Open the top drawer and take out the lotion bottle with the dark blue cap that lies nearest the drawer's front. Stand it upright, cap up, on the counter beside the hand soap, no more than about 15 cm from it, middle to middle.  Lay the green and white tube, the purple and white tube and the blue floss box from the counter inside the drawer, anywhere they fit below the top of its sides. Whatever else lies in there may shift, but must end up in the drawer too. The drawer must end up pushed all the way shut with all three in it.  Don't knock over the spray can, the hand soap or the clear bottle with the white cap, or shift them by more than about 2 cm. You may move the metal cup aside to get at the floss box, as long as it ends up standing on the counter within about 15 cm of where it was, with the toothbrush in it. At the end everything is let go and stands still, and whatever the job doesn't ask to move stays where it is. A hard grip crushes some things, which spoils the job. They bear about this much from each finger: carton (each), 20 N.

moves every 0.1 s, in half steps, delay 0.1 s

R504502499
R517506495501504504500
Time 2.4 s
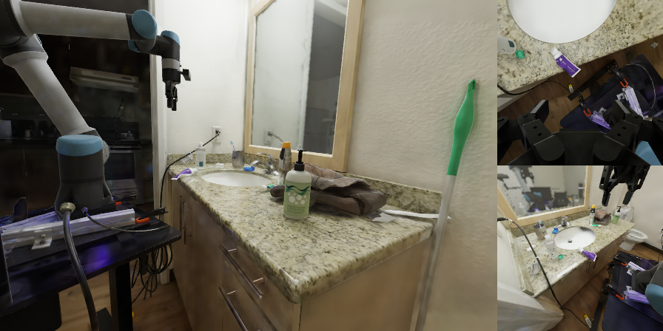C508 R413474481502600499518499402085

R538512488501508508500
R561518478502512514500
R580526467505514517500
R598532453508518521500
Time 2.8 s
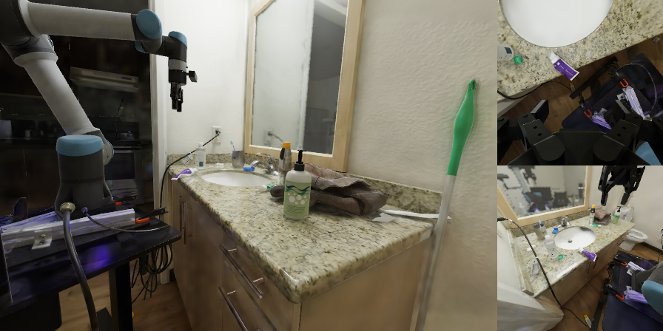C508 R423476478495600501512501401085

R611536437512522524500
R620540419516524526500
R627544398520528525500
R629550375524530522500
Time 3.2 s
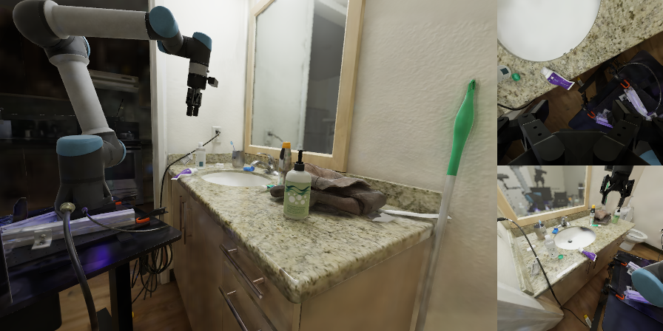C508 R445483464481597512496512401085

R626552353530534519500
R616554333533536517500
R605556312536538512500
R588558297538540508500
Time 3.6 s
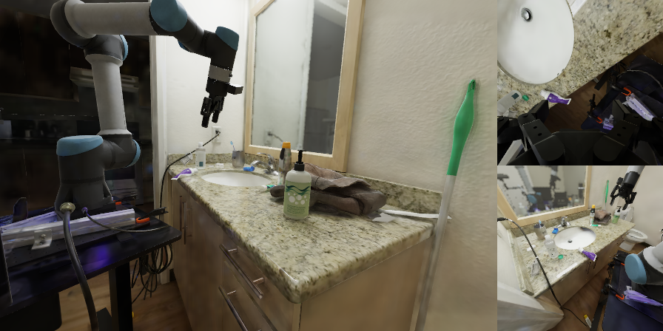C508 R467493435476590536473529408085

R570560284537542502500
R546560277536544498500
R526558277536542494500
R504558280533542490500
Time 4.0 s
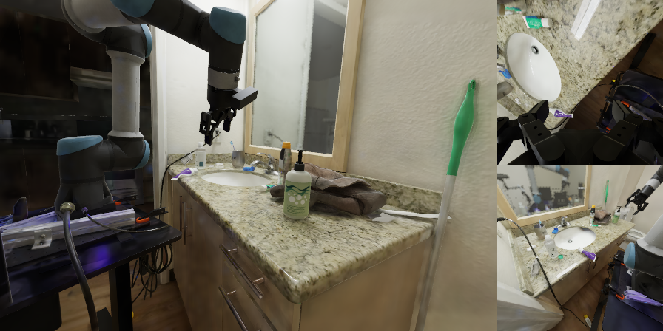C508 R477502400487581557453546425085

R486554292530540487500
R470552306526540486500
R461546328522536486500
R457542353516532487500
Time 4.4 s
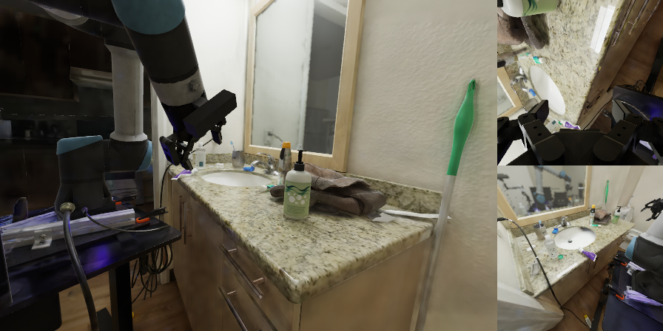C508 R474512362510569572441562448085

R458536383512526488500
R466526414511518490500
R477516449507512495500
R490508477504506497500
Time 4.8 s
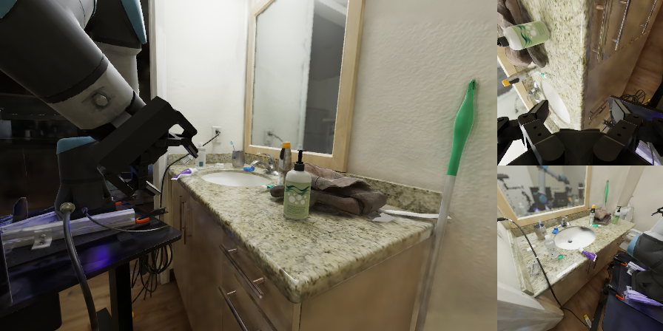C508 R467517340527562574439570463085

R497504496
R498504500
R498502502
R498502500
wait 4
R512526496502500498500
R544590487504502489500
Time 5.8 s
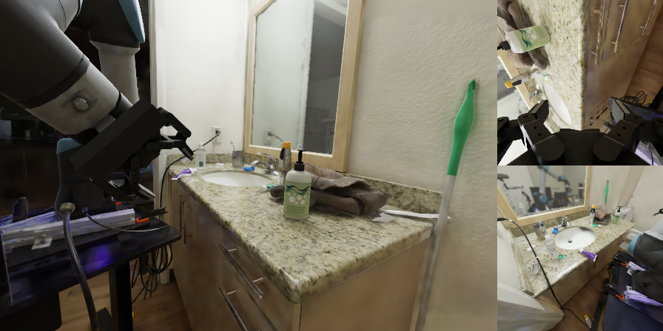C508 R467519340528561574439571464085

R584672482509504478500
R606732493511508470500
R604748515511508468500
R581722533510508472500
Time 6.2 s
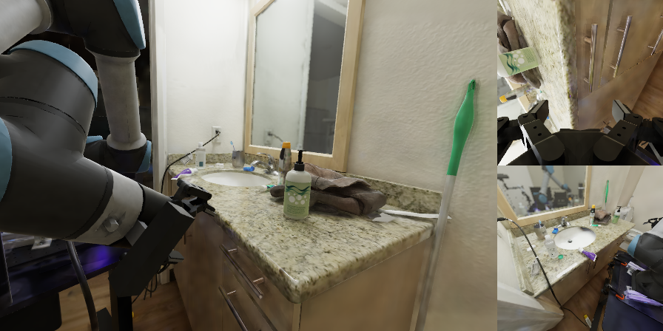C508 R483555338541551575450582471085

R552652534507504481500
R522570521503502491500
R508516509
hold
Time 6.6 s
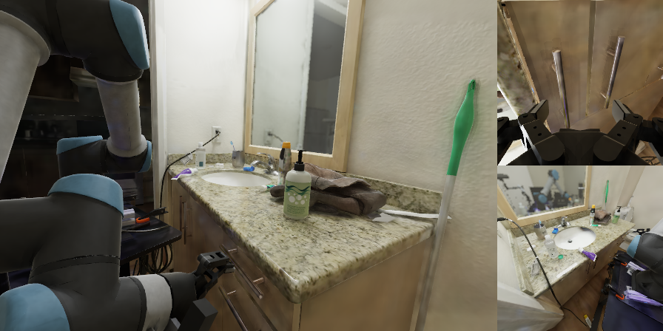C508 R490574342547546576457586475085

hold
hold
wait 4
R505506507
R511512516
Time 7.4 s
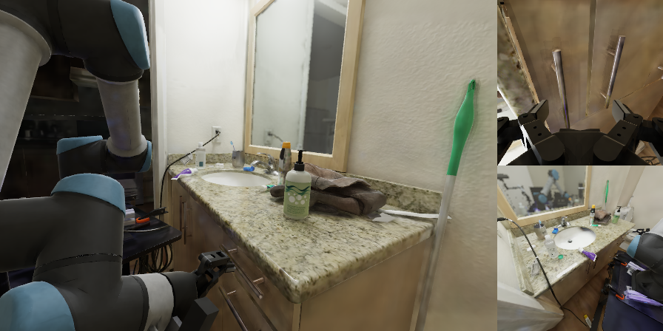C508 R490574342546546576457586474085

R516516524
R514516526
R514518526
R512518522
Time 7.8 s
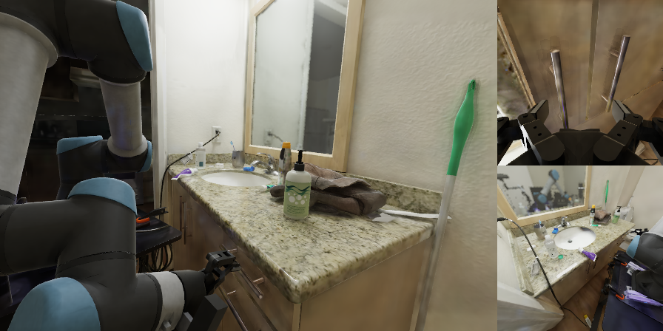C508 R493576346546546576457586473085

R512518524
R512518526
R515520528
R515520528
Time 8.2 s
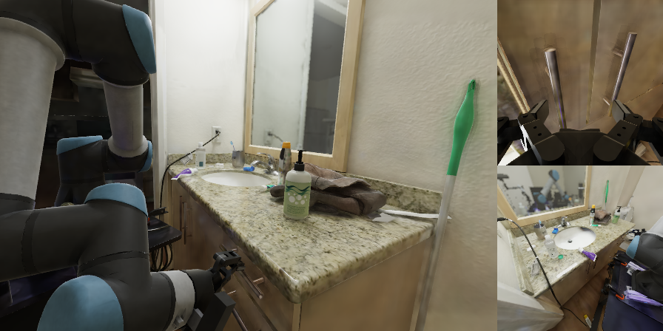C508 R495579350546546576457586473085

R513520528
R510518525
R507514515
R501508506
